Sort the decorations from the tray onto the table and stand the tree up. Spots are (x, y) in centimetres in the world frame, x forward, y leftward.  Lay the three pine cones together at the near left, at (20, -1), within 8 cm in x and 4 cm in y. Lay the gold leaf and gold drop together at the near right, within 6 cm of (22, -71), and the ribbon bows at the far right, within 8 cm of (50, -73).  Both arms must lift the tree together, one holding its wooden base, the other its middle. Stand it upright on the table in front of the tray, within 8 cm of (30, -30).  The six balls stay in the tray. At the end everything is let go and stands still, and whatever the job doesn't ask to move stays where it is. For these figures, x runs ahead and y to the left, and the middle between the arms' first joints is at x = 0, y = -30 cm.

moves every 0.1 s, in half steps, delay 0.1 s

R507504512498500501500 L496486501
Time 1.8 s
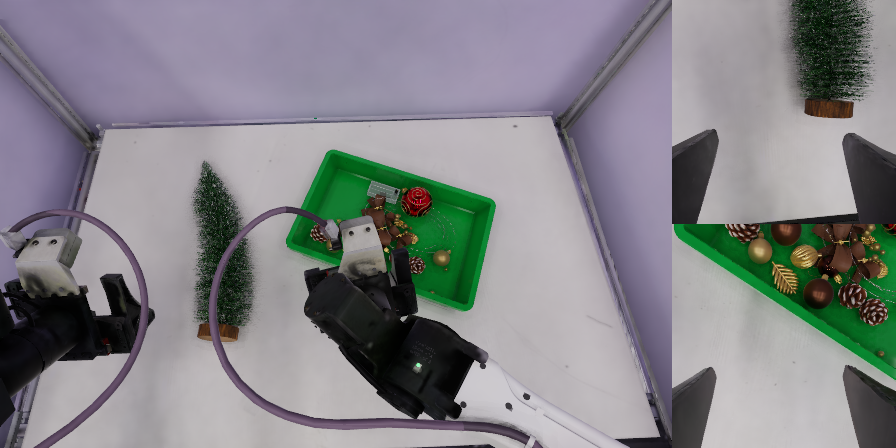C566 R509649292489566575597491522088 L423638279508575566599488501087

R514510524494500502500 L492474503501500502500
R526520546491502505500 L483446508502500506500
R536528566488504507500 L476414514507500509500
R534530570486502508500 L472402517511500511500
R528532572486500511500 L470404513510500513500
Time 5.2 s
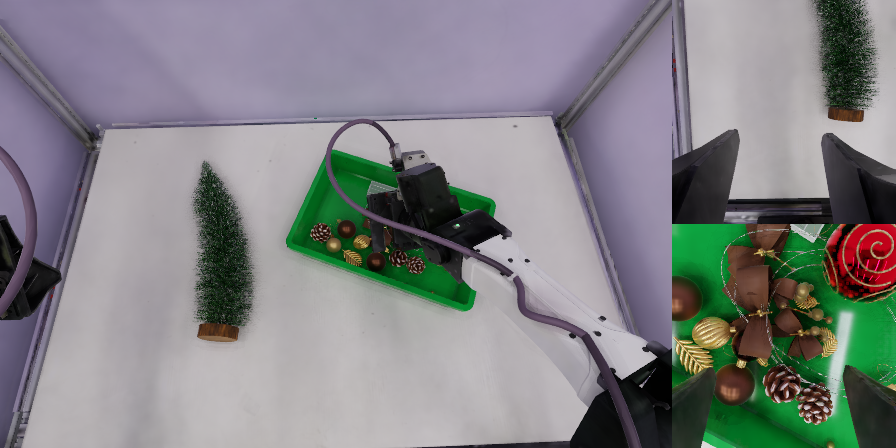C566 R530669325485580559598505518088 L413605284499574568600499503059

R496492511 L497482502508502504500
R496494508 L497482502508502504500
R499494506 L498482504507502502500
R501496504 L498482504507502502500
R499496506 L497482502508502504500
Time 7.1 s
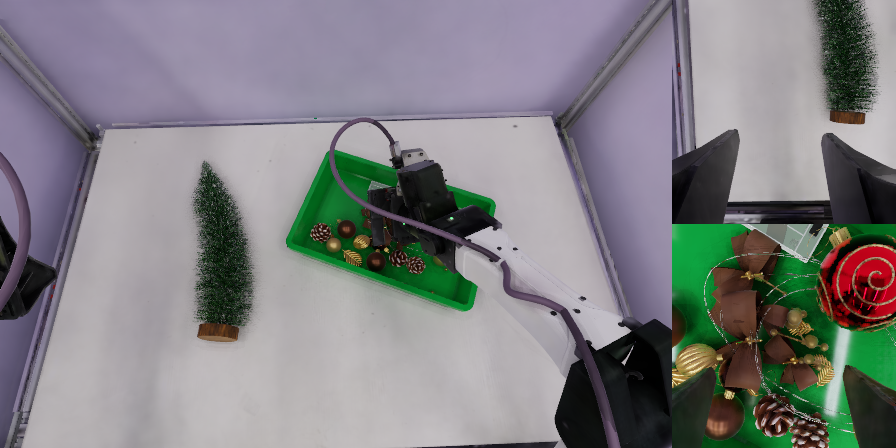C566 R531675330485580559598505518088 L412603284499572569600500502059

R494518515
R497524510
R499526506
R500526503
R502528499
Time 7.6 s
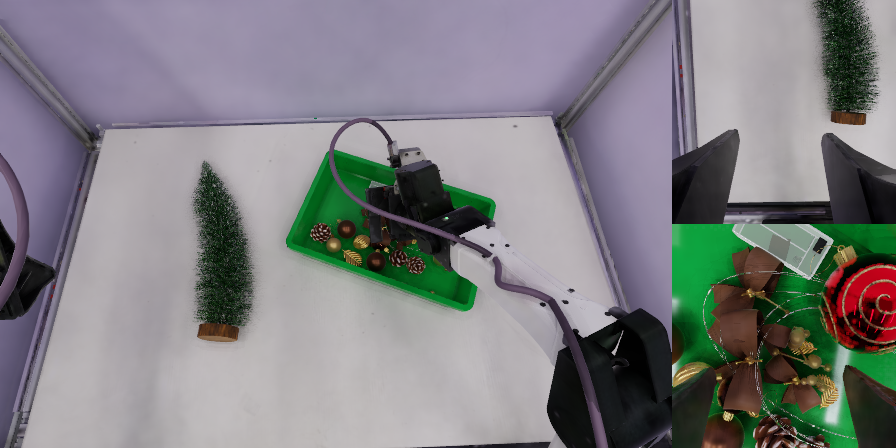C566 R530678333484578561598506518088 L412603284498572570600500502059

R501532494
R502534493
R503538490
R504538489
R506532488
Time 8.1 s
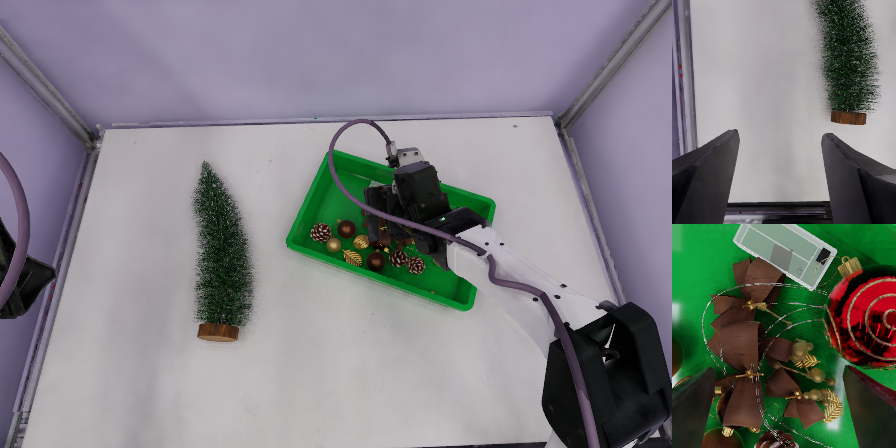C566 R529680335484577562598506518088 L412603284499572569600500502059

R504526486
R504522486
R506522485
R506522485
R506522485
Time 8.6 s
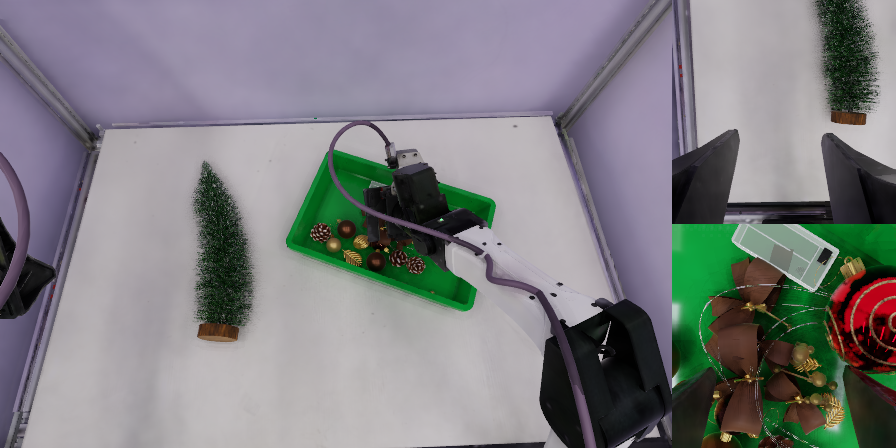C566 R529681335484577562598506518088 L412603284499572569600500502059

R506520485
R506520485
R506520485
R506520485
R506520485
R506518488
R504510492
R500504497
hold
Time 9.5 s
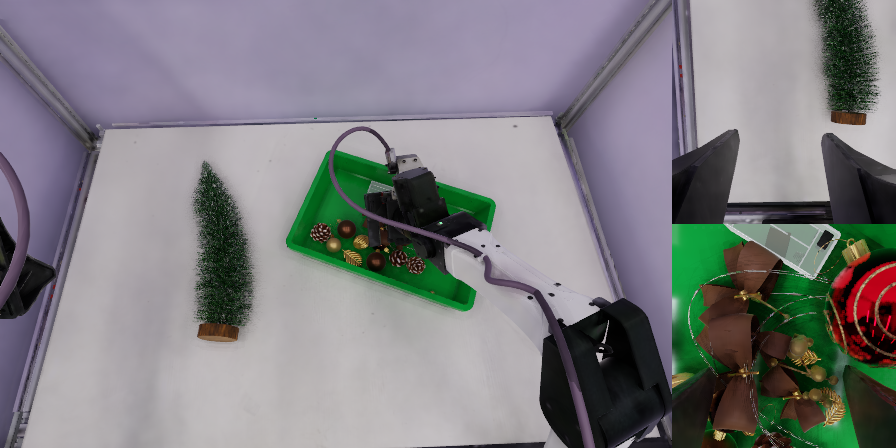C566 R530683333484578560598506518088 L412603284499572569600500502059

hold
R500502497500498500500
R499502496500494500500
R496502495500492500491
R496500495502490499491
R496498498503492500460
R497496500503494500460
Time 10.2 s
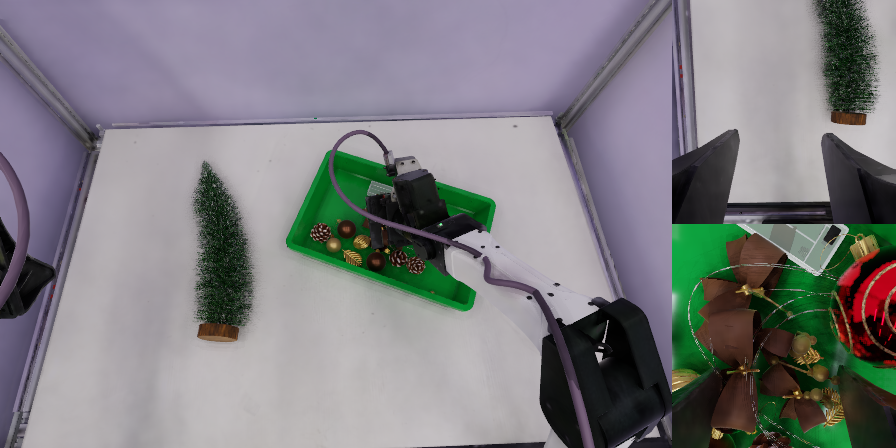C566 R530684332483579559598505521074 L412603284498572570600500502059

R497494500501498502460
R497492500501498502460
R498492501501500502460
R498492501501500502460
R498492501
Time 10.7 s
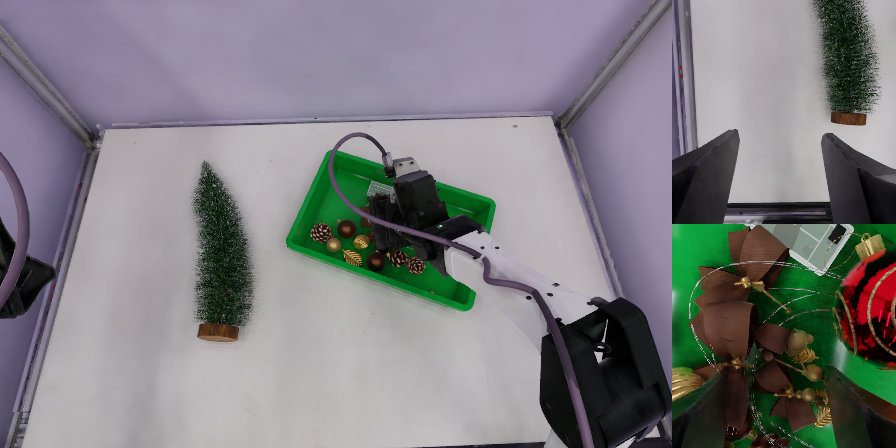C566 R530685332482578559597505523062 L412603284498572570600500502059

R500492500
R497476500
R496462498
R495424497
R493388495
R491352495
R489328496507500502490
R501324492505500503490
R516338485
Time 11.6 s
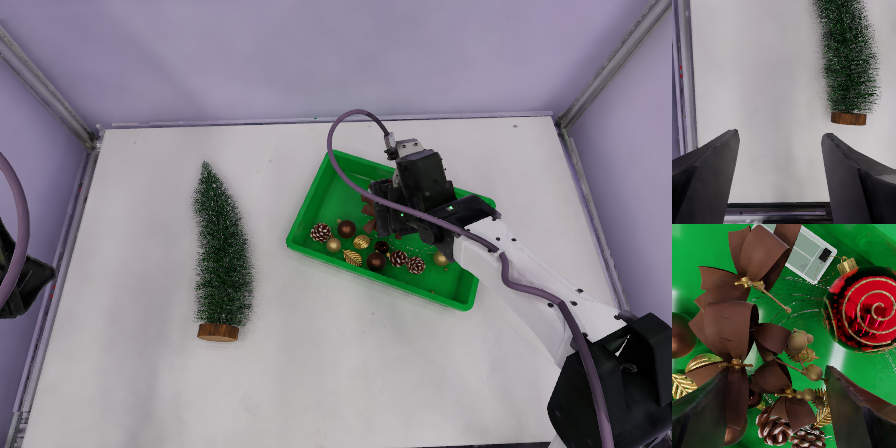C566 R529669334482578559597505523062 L412603284498572570600500502059

R548382483498508501490
R573420483496514498490
R591446487496520498490
R599458496499524498490
R594460500503524500490
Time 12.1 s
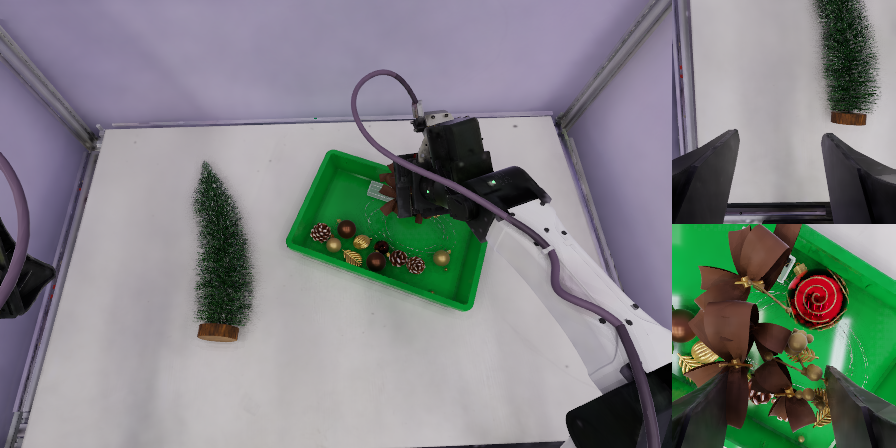C566 R538656334486579559598506516062 L412603284498572570600500502059

R592462501506524501490
R565466495504518502490
R565476495503518500490
R569482497504520502490
R583488496504522502490
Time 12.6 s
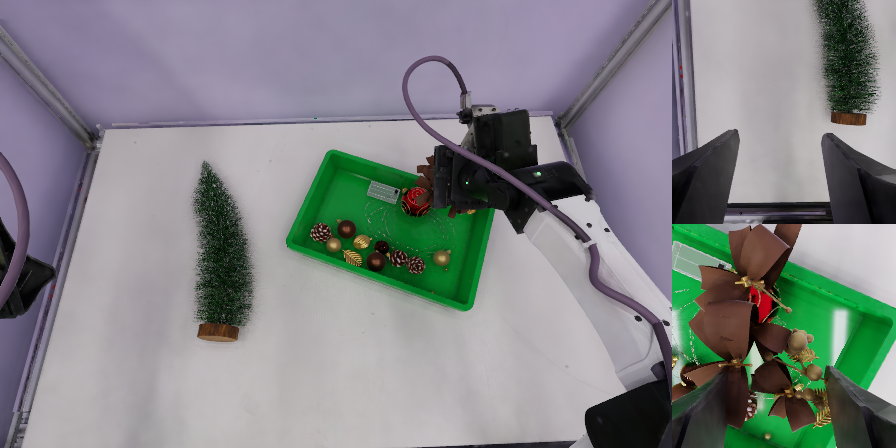C566 R554655336493579560600505504062 L412603284498572570600500502059

R567480498506520501490
R565476505510518503490
R561478506511518501490
R575486505511520501490
R561482503510516503490
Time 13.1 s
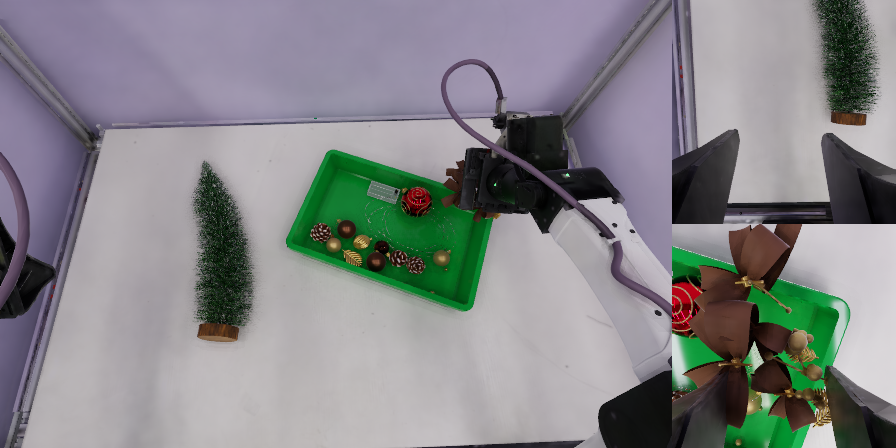C566 R566658336500581559600505494062 L412603284498572570600500502059

R565484505511518501490
R562486507511516501490
R572494504510518500490
R557486504510514500490
R559494507510516500490
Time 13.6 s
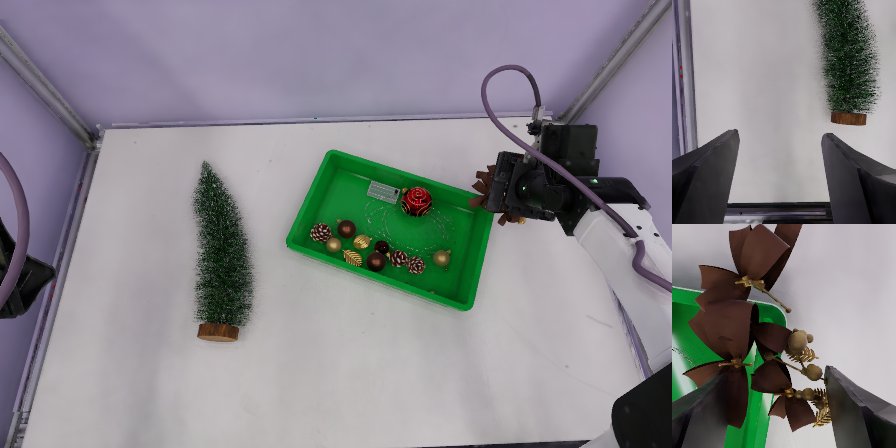C566 R581662336507581558598505482062 L412603284498572570600500502059

R556504510510516500490
R564516511510518500490
R564536513507514499490
R553552519506510501490
R536560523
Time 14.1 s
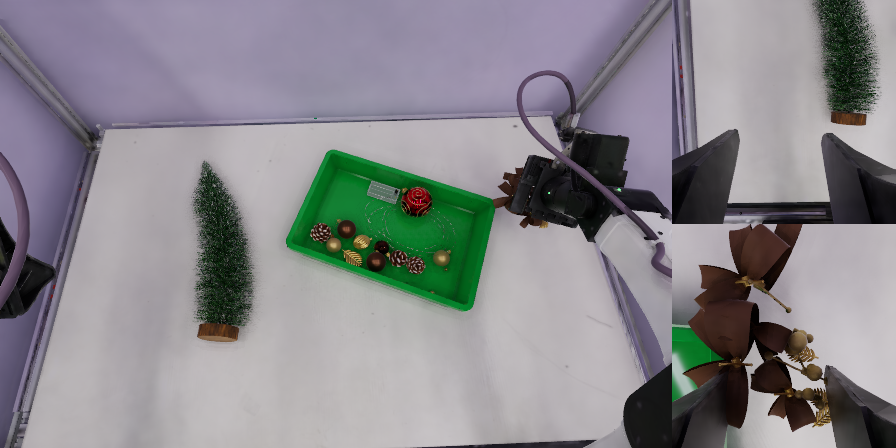C566 R595667337514579560595505471062 L412603284498572570600500502059

R520566522
R513556520
R509540521506498498490
R509530521506498498490
R508524519506498498490
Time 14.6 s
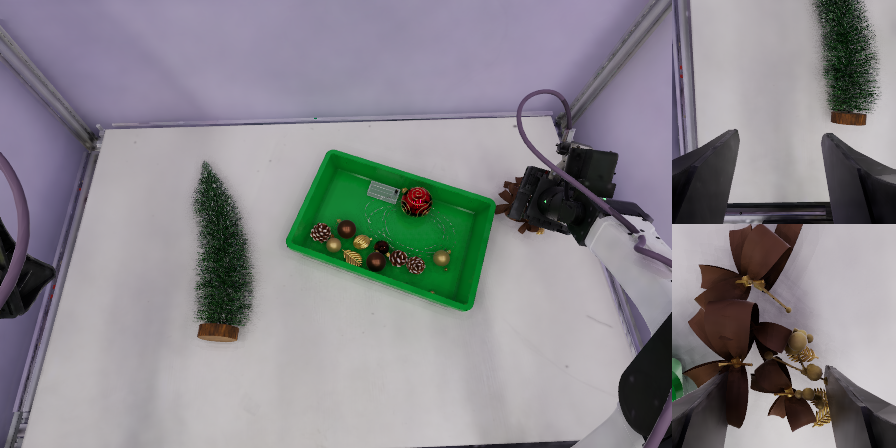C566 R599679339515579559595505469062 L412603284498572570600500502059

R507520515
R505520509
R502520506
R501520504
R501522504
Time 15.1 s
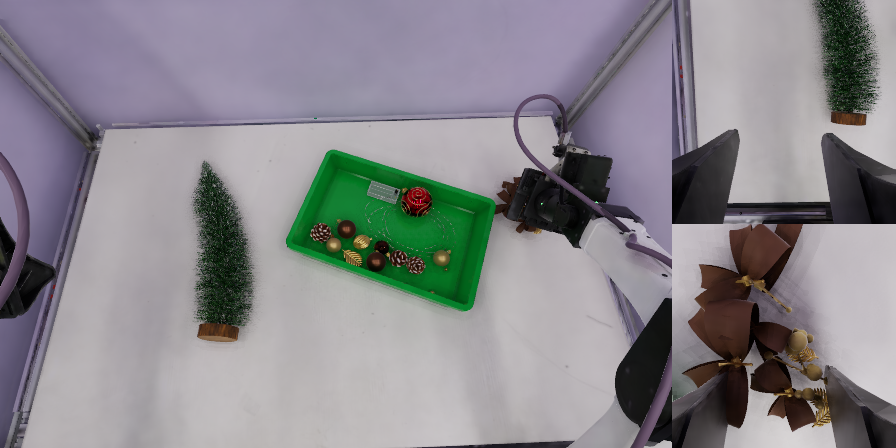C566 R600683341515578561595505470061 L412603284498572570600500502059

R501520502
R501514502
R501508502
R502504503
R501504502
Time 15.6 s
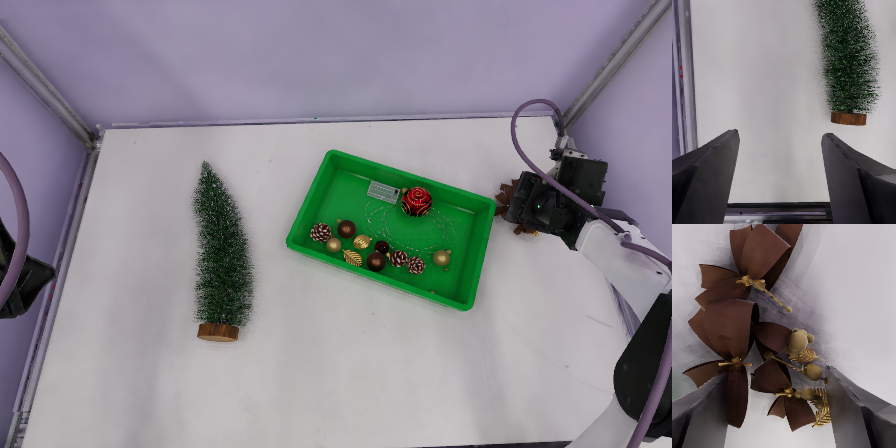C566 R600685341515578561595505470061 L412603284498572570600500502059

R501504502
R501504502
R500504500
R500504500
R500504500
R500506500
R500506500
R500504500
R500504500
R500504500
R500504500
R500504500
R500504500
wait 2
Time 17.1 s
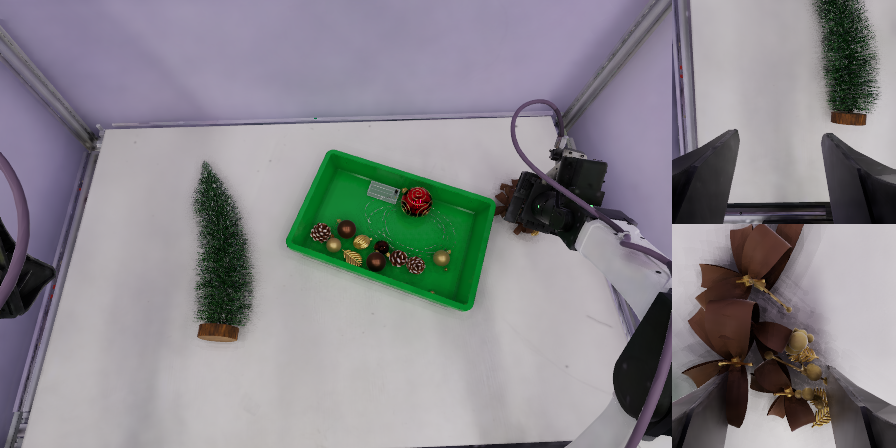C566 R600685341515578561595505470061 L412603284498572570600500502059

hold
hold
R500500500500500500524
R500500500500500500524
R500500500500500500522
hold
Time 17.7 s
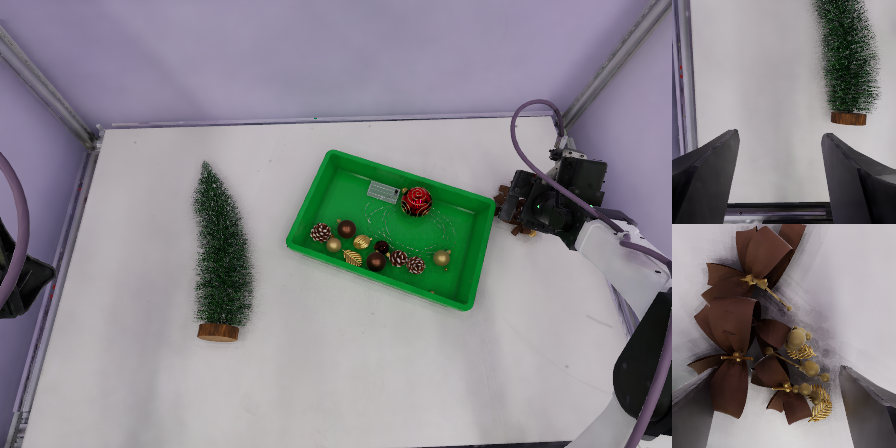C566 R600685341515578561595505470083 L412603284498572570600500502059

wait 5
R500484497
R499468496
R496428488
R494388482
R472358481503494500500
R452334487509486498500
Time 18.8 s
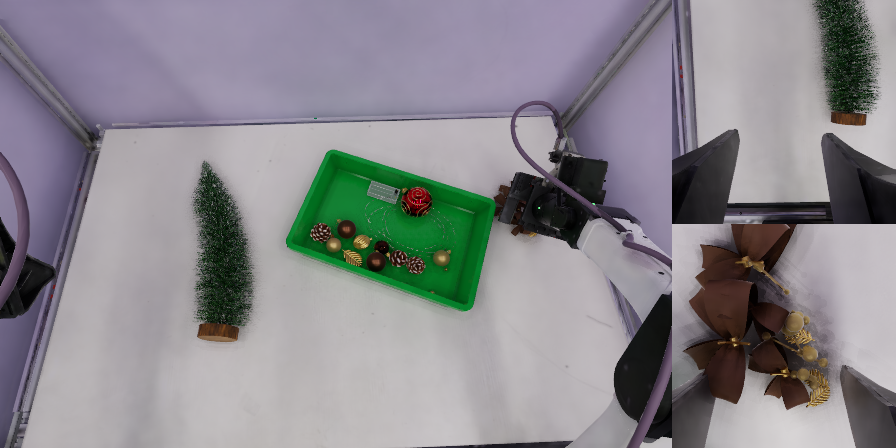C566 R600683338514581557595505470084 L412603284498572570600500502059

R453368489509488498500
R432410485504474499500
R411448481499462498500
R424464481496466498500
R415462483499460498500
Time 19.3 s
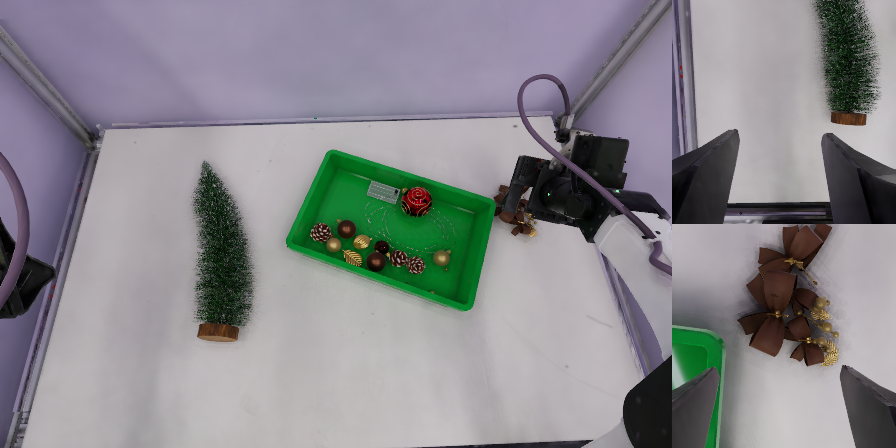C566 R592668338508579561598505480084 L412603284498572570600500502059

R411458484502456499500
R426456487504464499500
R415456486504460499500
R408458483503456498500
R424460484503464498500
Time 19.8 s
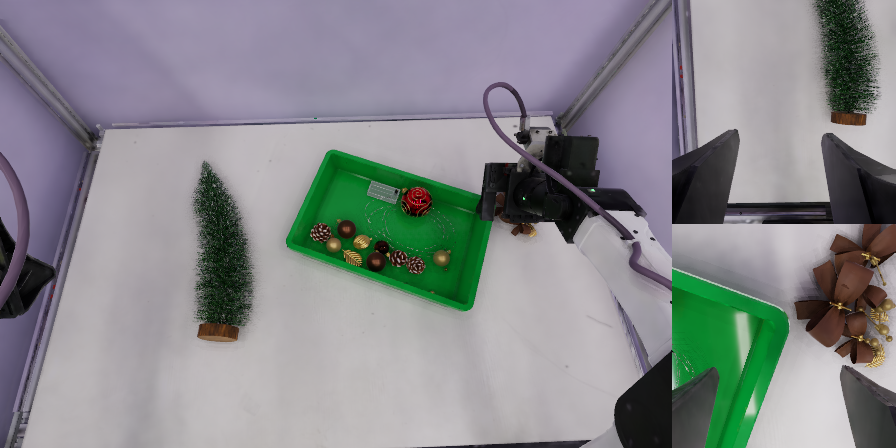C566 R579668336496580559600504502084 L412603284498572570600500502059

R414460481503460498500
R410458482504456499500
R426456487504464499500
R415454486504458499500
R409452488504456499500
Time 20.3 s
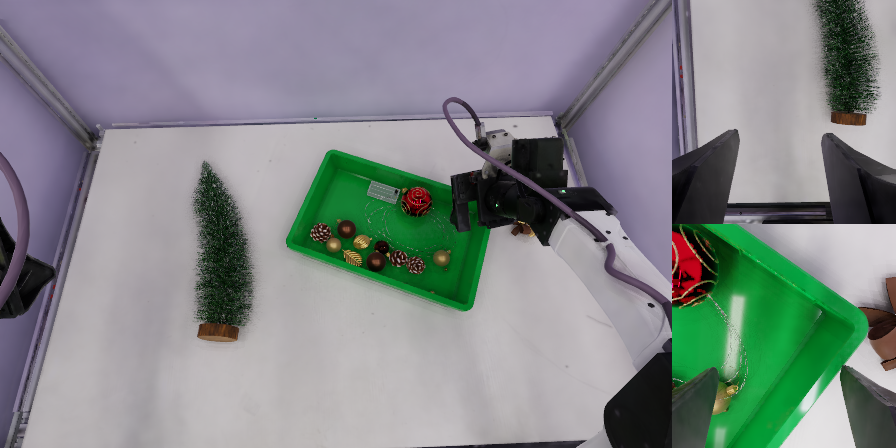C566 R566668334484582555597503525084 L412603284498572570600500502059

R425454493506462501500
R413460490504458502500
R410470486500456500500
R425474488500464500500
R412480485497458500500
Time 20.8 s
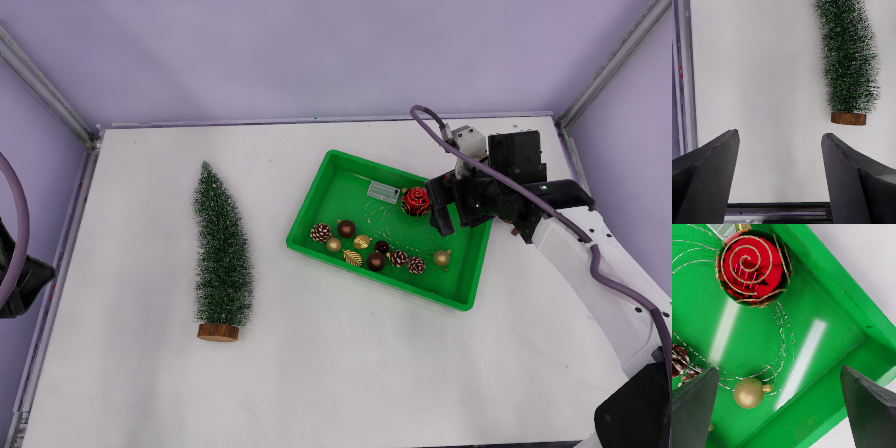C566 R553664333472581552589501546084 L412603284498572570600500502059

R407488479494454499500
R425488483496462498500
R414488481497458500500
R410486476494456499500
R424482484497462500500
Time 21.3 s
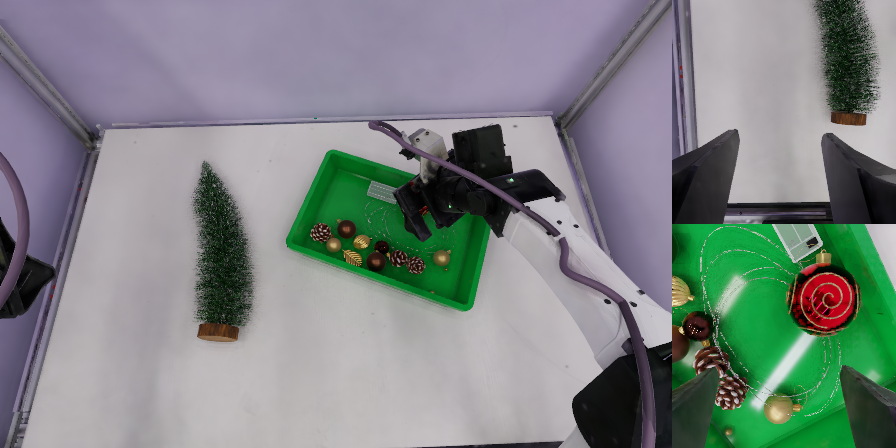C566 R541664332463582545578500563084 L412603284498572570600500502059

R414484478496458501500
R411486471494454499500
R426484477494462499500
R415488473494458499500
R412490465492454499500
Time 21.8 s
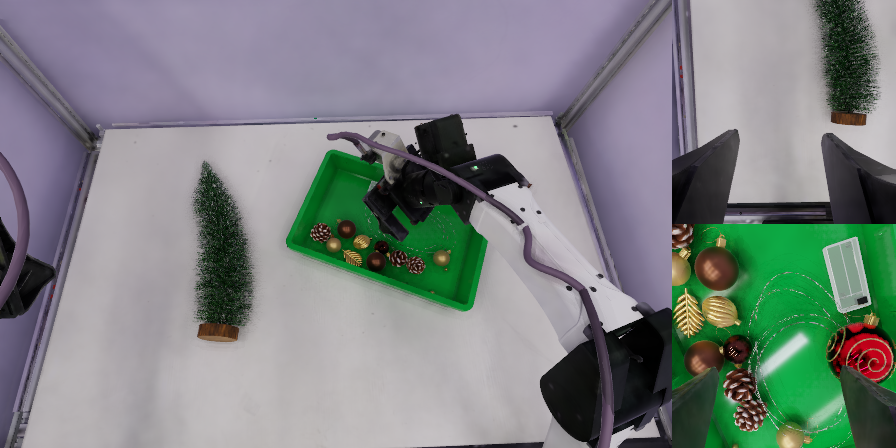C566 R526663332455582534560500580084 L412603284498572570600500502059

R428488470494462499500
R420494466493458501487
R419500462492456499487
R431496470492462499490
R431506468492472499483
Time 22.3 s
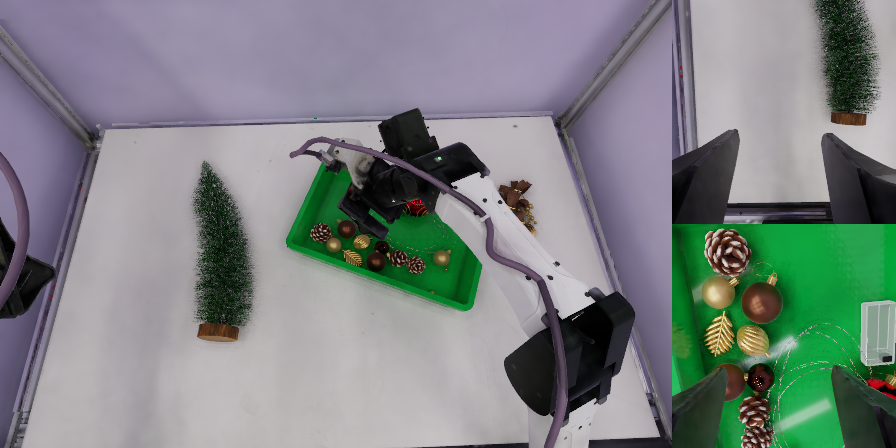C566 R513664331449583523540499592071 L412603284498572570600500502059

R442510462492482499483
R446506466493490501488
R447500475494494502500
R452496481497496502500
R465492484
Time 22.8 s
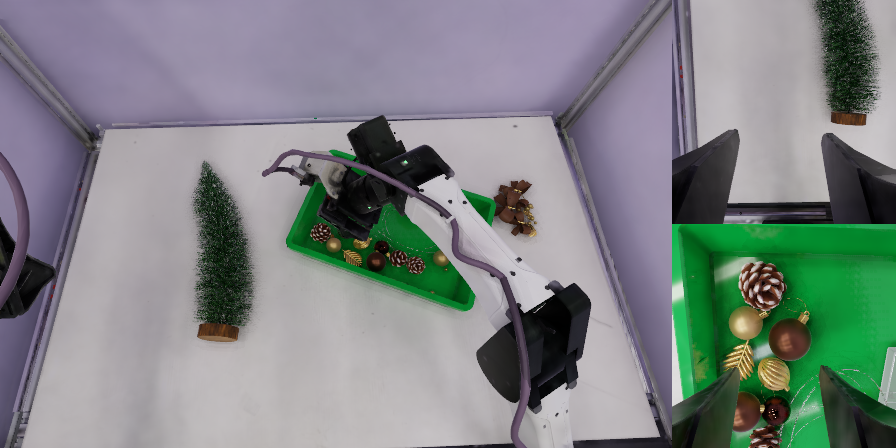C566 R504668329448584516531501595055 L412603284498572570600500502059

R471494482
R472492487
R470496488
R466498489
R464496490
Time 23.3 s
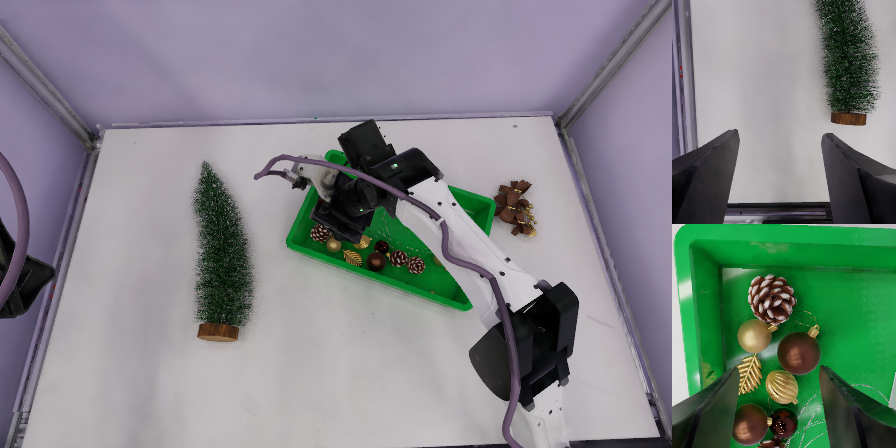C566 R502670328448584515531502595055 L412603284498572570600500502059

R468492492
R475486494
R481484495
R483482495
R483482495
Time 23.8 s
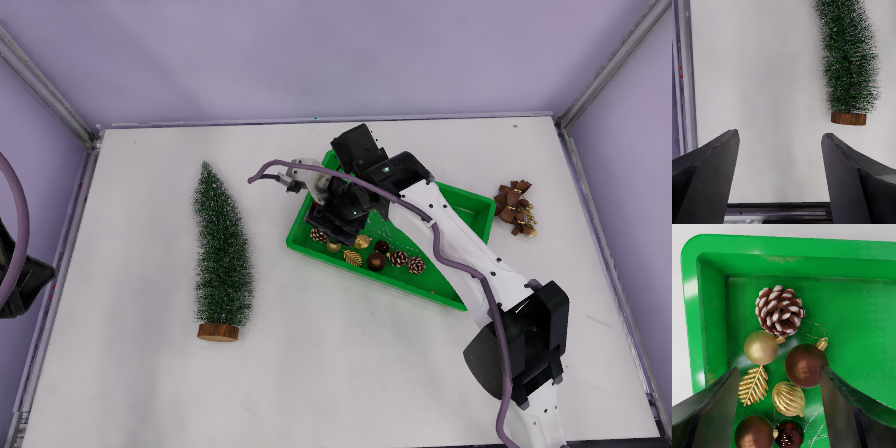C566 R499672327448584514530503595055 L412603284498572570600500502059

R483484495
R483482495
R483484495
R483484495
R485484494
R485484494
R485484494
R485484494
R485484494
R485484494
R485484494
R485486494
R489490493
R491490495
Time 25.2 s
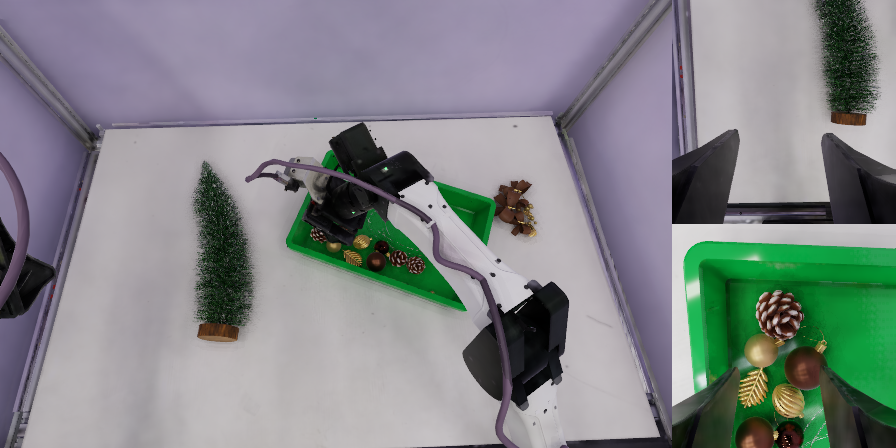C566 R498671327448584515531502595055 L412603284498572570600500502059

R492492493
R491490495
R492492493
R492492493
R491492492
R491492492
R492492493
R483504495
R476514496
R467530500
R460540501
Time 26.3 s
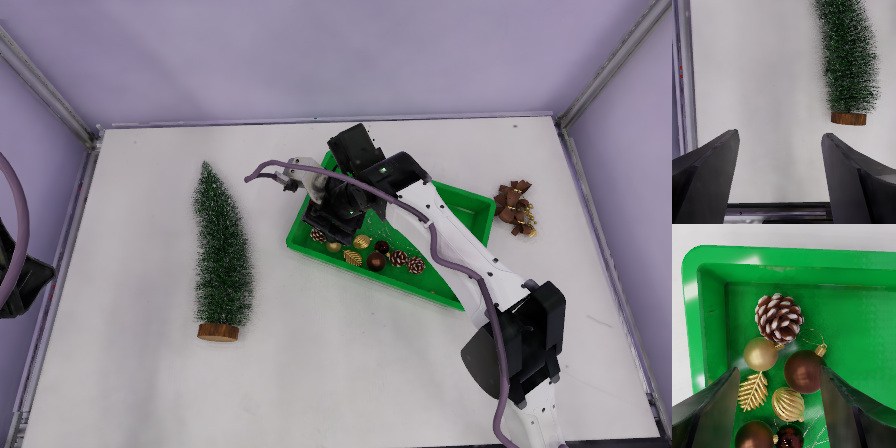C566 R497672327448584515531503595055 L412603284498572570600500502059

R466526502
R472522504
R477514506
R481508508
R484518502
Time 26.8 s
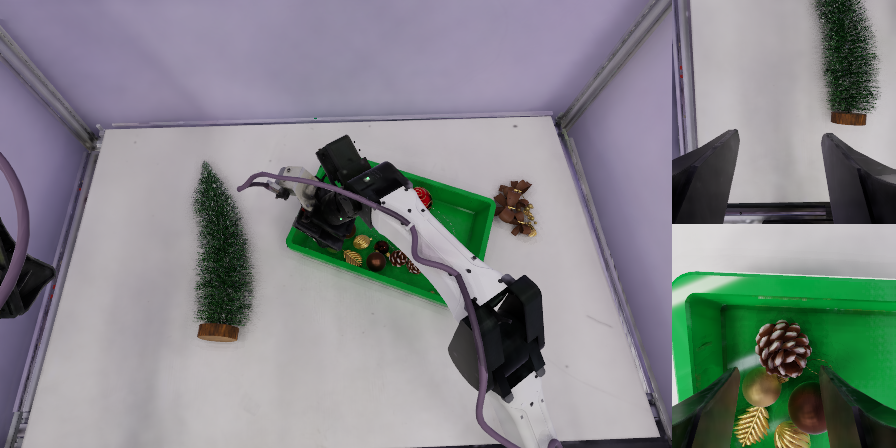C566 R493679328448584514530503595055 L412603284498572570600500502059

R486522498
R489524496
R491526492
R493530488
R493532488
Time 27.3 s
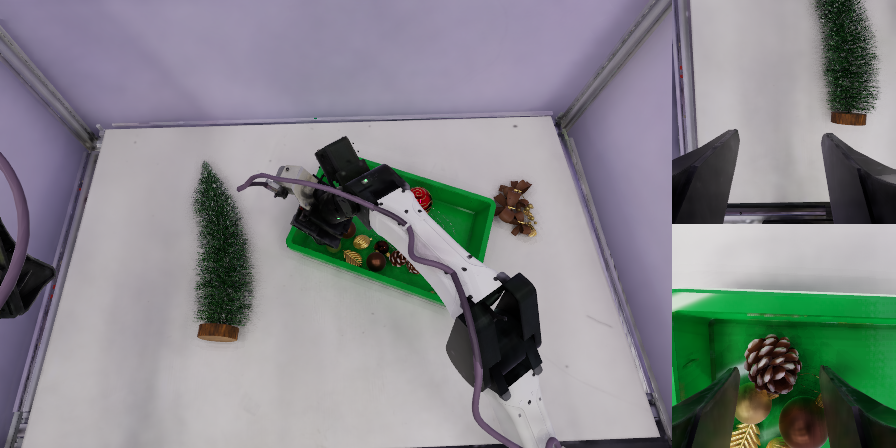C566 R492681330447583516531501595055 L412603284499572570600500502059

R493532488
R493528488
R493522488
R494516487
R494514487
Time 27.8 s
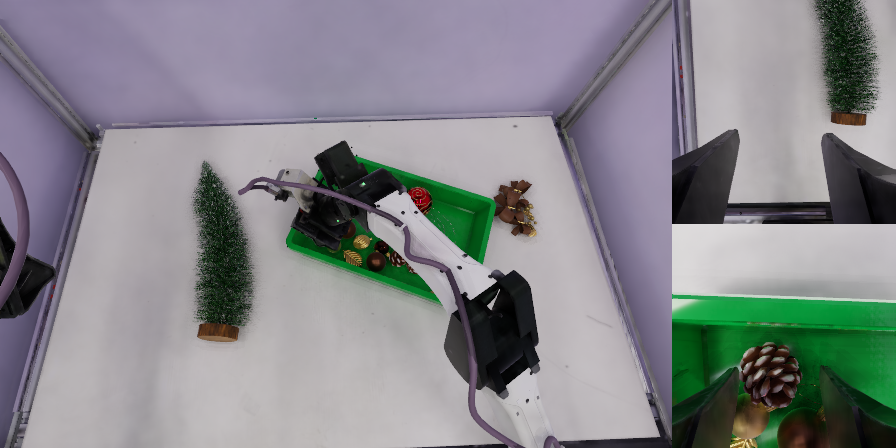C566 R492684330447583516531501595055 L412603284499572570600500502059

R494512487
R496512485
R496512485
R496512485
R495512484
R495512484
R496512485
R495512484
R495512484
R496512485
R496512485
R495512484
R496512485
R495512484
R495512484
R495512484
R496512485
R496512485
R496512485
R495512484
R496512485
R496512485
R497512487
R499510488
R500510487
R499516488
R499520488
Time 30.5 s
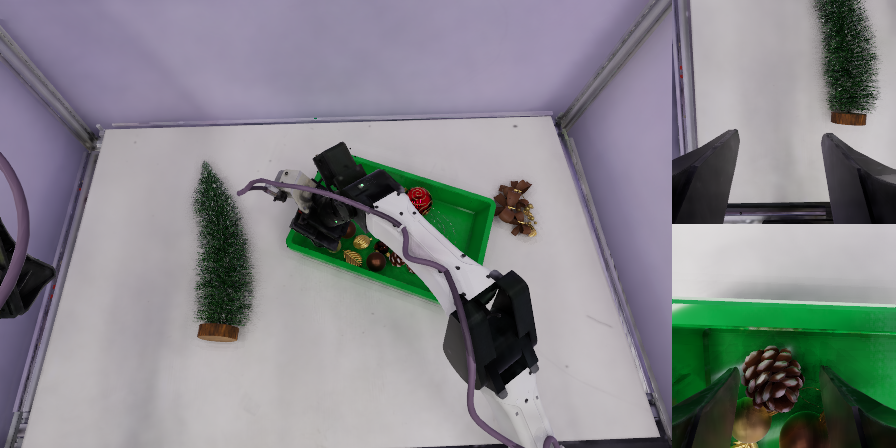C566 R491685330447583516531501595055 L412603284499572570600500502059

R499518488496500498460
R499516488496500498460
R497512490496500498460
R498510491497500500471
R497510490496500498471
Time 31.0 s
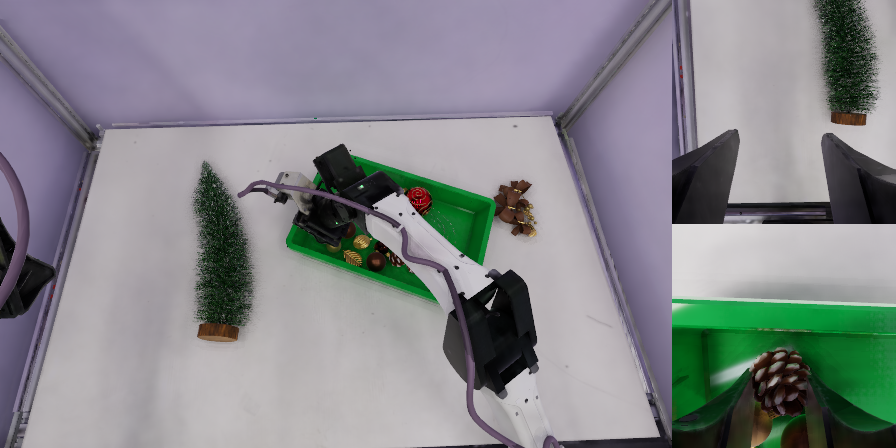C566 R491686330447583516531501595031 L412603284499572570600500502059

R497512490496500498471
R499510488
R499510488
R499492488500500500490
R497474490502500503490
R498436491509500508490
R497398492514500512490
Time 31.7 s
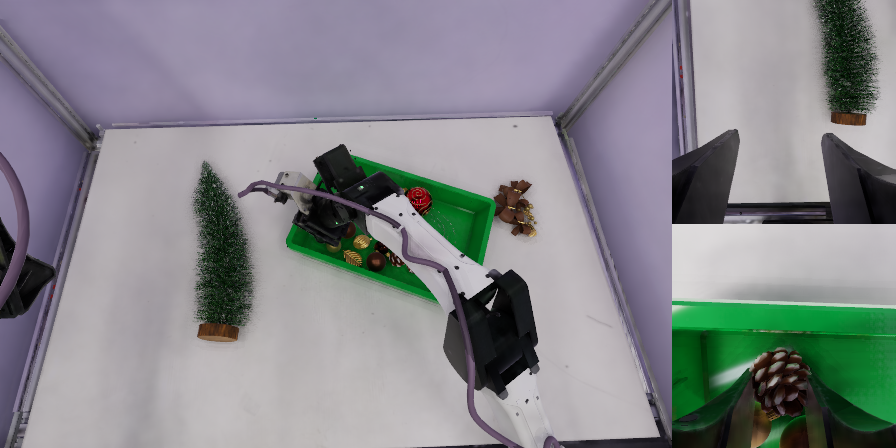C566 R491686330446583517531501595031 L412603284499572570600500502059

R493358491521500517490
R486322496527500522490
R485346497523500520490
R460364475519506518490
R438390450512512516490
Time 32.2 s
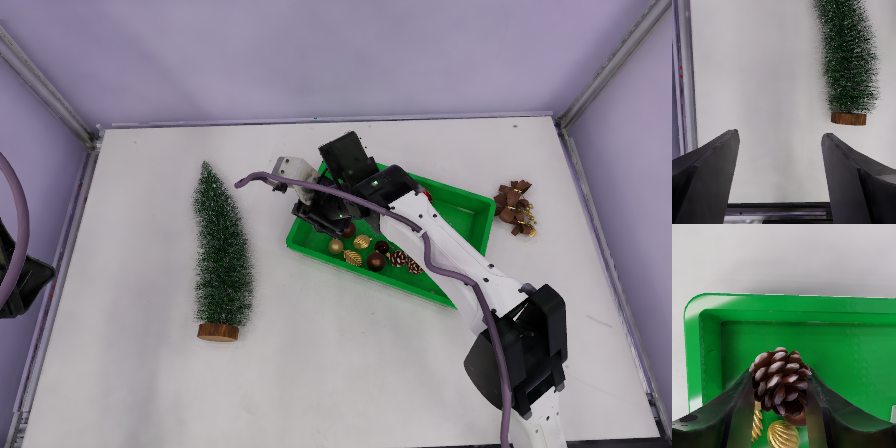C566 R491669330441577524532494595031 L412603284499572570600500502059

R423420431504518512490
R417432423501522512490
R424440433503528513490
R455446459504528512490
R460450465504530512490
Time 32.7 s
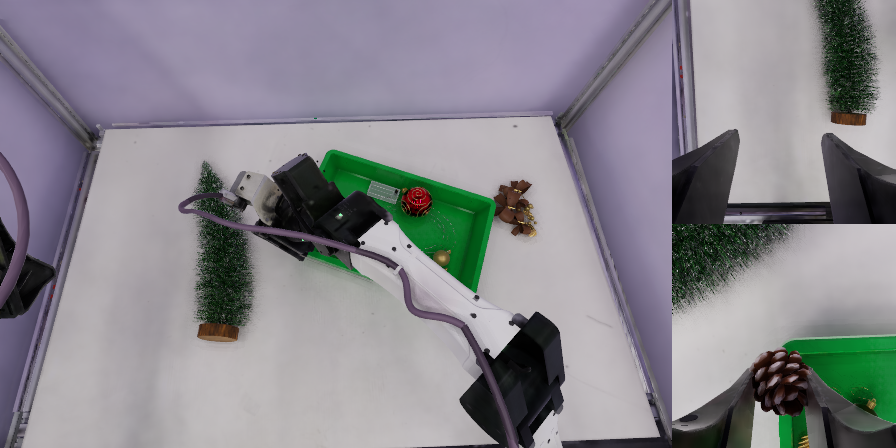C566 R475664316441576528538496592031 L412603284499572570600500502059

R456446466504530512490
R443444456504532515490
R449444458506526513490
R444448455507524515490
R448452457507528515490
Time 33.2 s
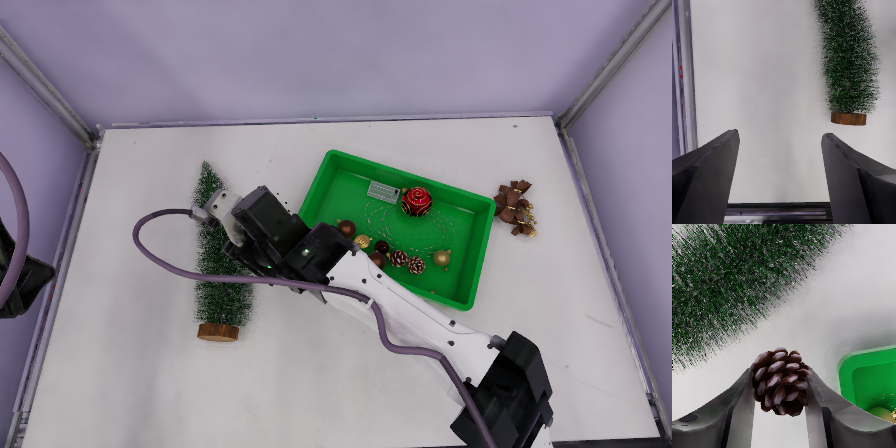C566 R465664307444575534550498587031 L412603284499572570600500502059

R444456455508532517490
R456458463507526515490
R451464460508526517490
R451470460511528517490
R444476455514530517490
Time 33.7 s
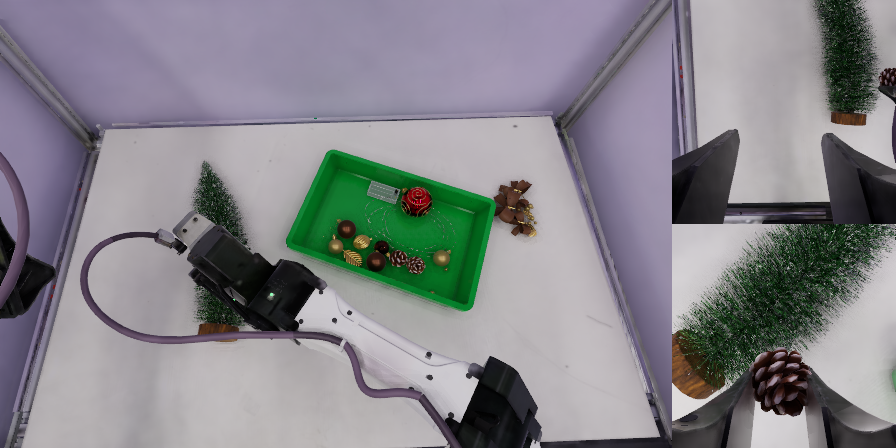C566 R455663297445572541559499580031 L412603284499572570600500502059

R453478463512524516490
R449480461511524517490
R449490464511528517490
R445500459512532516490
R455504469510528513490
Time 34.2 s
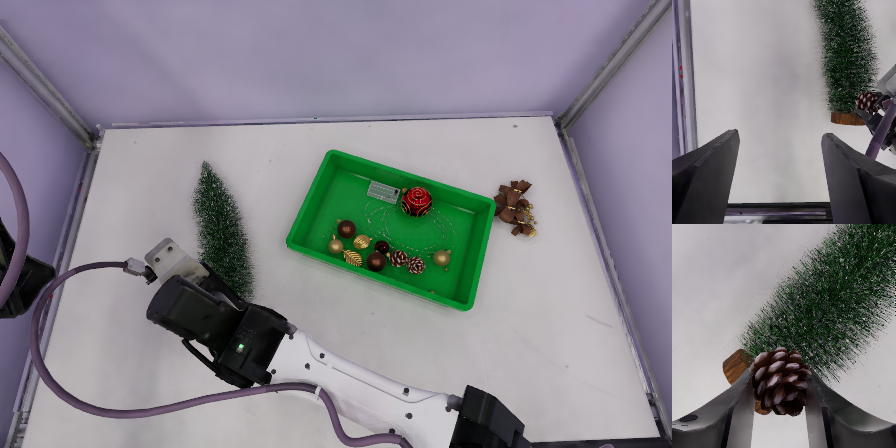C566 R446661288444566550567500574031 L412603284499572570600500502059

R448506462510526513490
R444496468511528517490
R435488469514532522490
R450482478512526519490
R455502482510520515490
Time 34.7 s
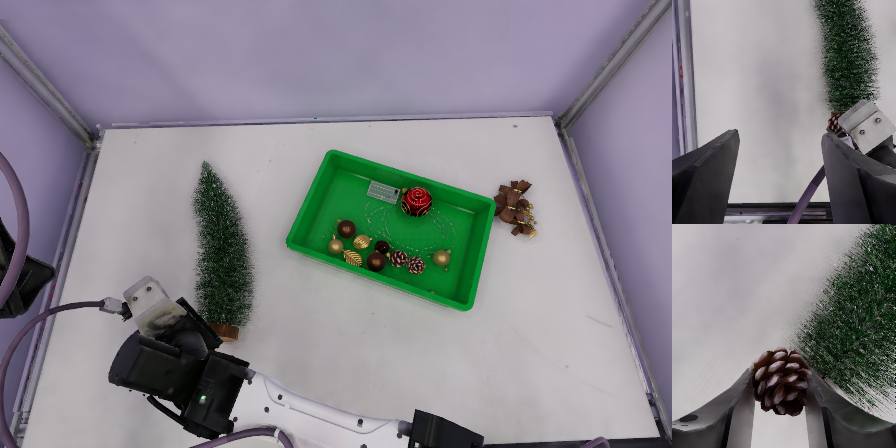C566 R435669276449562559576500565031 L412603284499572570600500502059

R459520494509516511490
R460530501509516511490
R465538507507514509490
R472532499506510508490
R472514499506508511490
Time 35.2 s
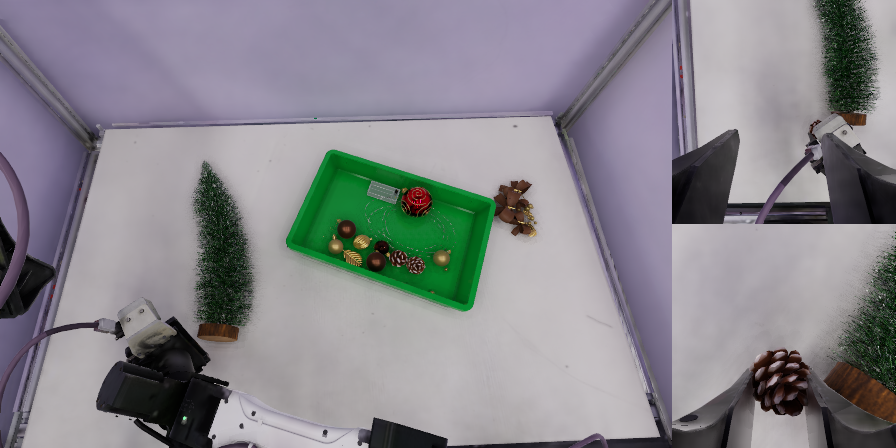C566 R429680273452561563579500561031 L412603284499572570600500502059

R472498504507506512490
R472488507508506514490
R478484507507506512490
R479486506507506512490
R484486505507506509490
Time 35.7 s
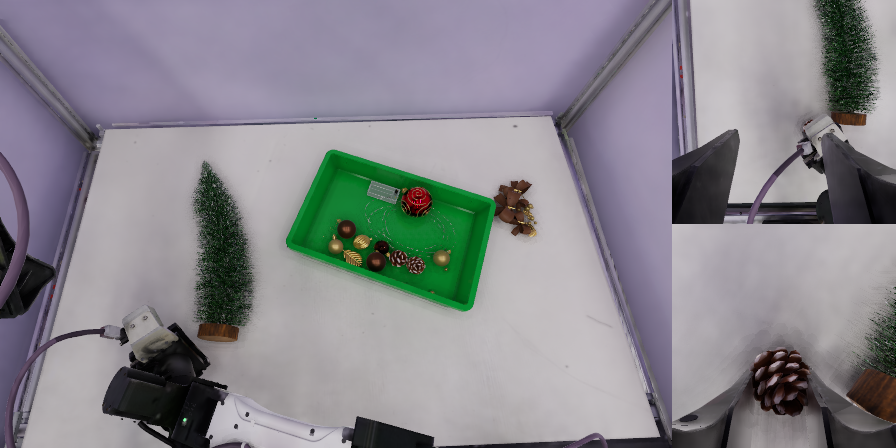C566 R427687273451561563579500561031 L412603284499572570600500502059

R484488505507506509490
R488492504506506508490
R490496503506506508490
R491492502505506506490
R494492502504504505490
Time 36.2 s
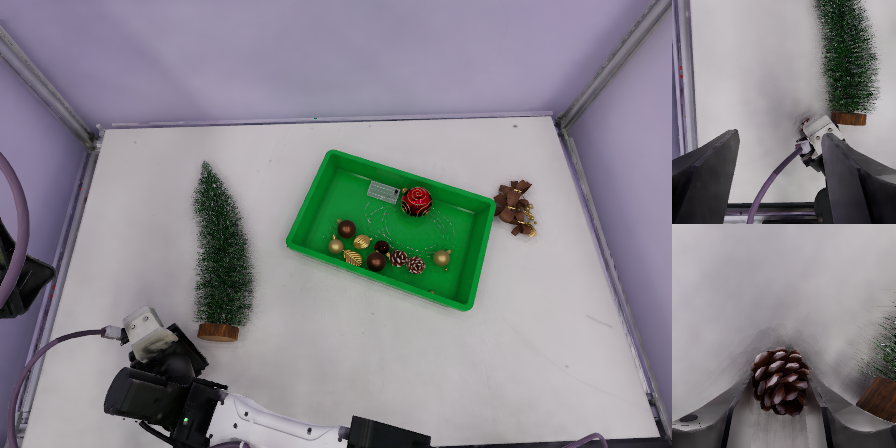C566 R425688273450559564580502561031 L412603284499572570600500502059

R497494502505504503490
R496492501505504503490
R497492502505504503490
R498494501504504502490
R500496500504504502490
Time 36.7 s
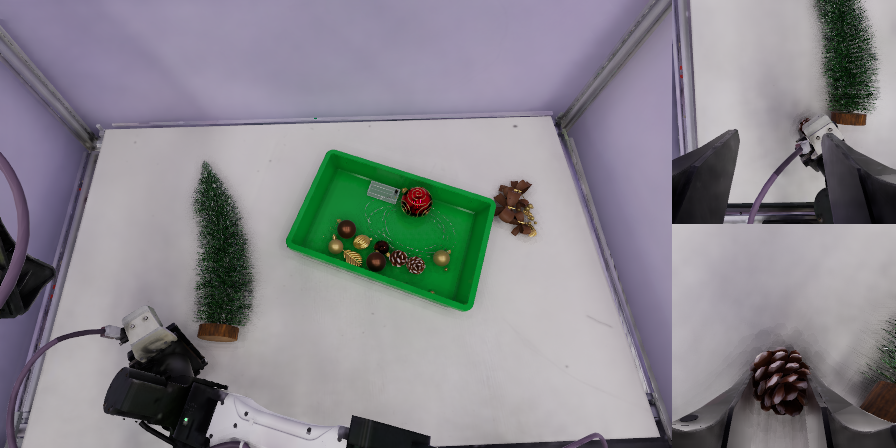C566 R425687273449558564580503560030 L412603284499572570600500502059

R500496500504504502490
R500496500504504502490
R501496502504504499490
R503496500504504499490
R503498500504504499490
R503496500504504499490
R503496500504504499490
R503496500504504499490
R503496500504504499490
R503496500504504499490
hold
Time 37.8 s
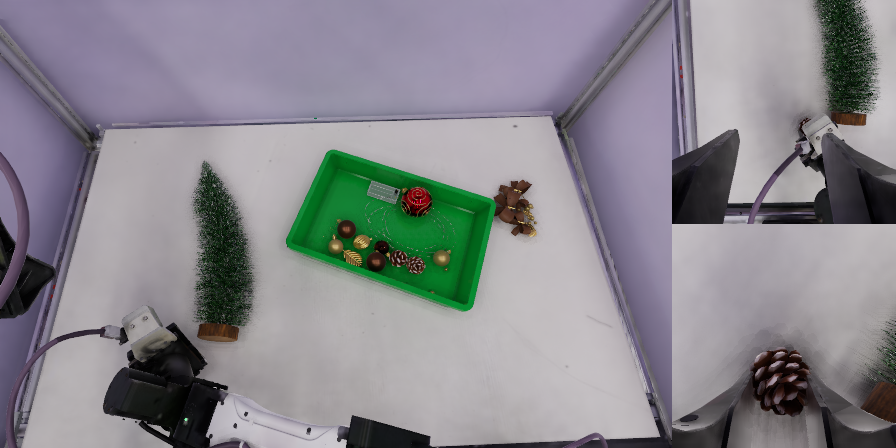C566 R425687273450558564580503560030 L412603284499572570600500502059

hold
hold
hold
hold
hold
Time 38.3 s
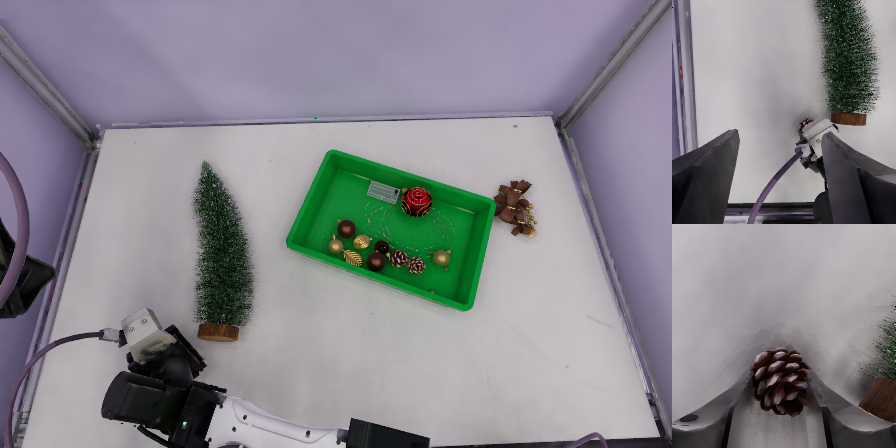C566 R425687273451557566581501559030 L412603284499572570600500502059

hold
R498500501498500501514
R498500501498500501513
R498500501498500501512
hold
hold
